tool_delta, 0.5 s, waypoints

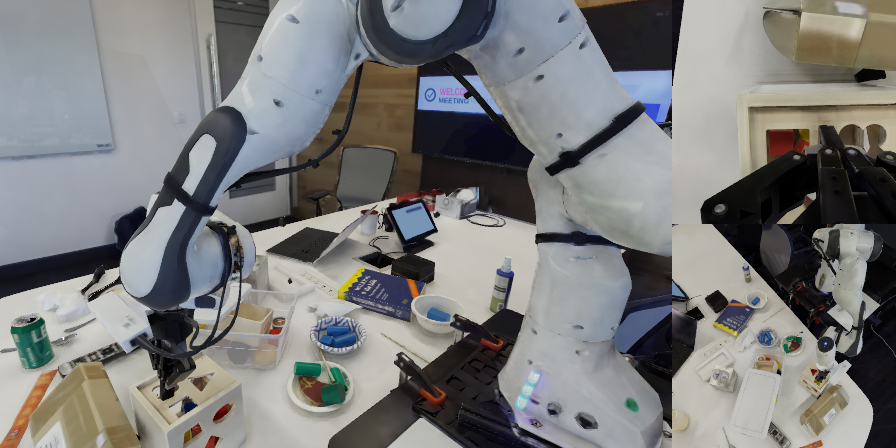R -275 482 490, -12 98 -14, -75 0 66, 0. Camera 635, 1 33 94, 100 -3 0

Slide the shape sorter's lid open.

R499501513500502498499
